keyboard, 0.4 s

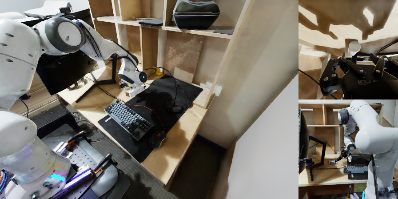R -223 578 868, -53 59 61, -76 -1 -65, 88. Camera 626, -1 65 76, 100 1 0

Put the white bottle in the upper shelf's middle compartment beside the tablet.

> a4 f8 w5 x1
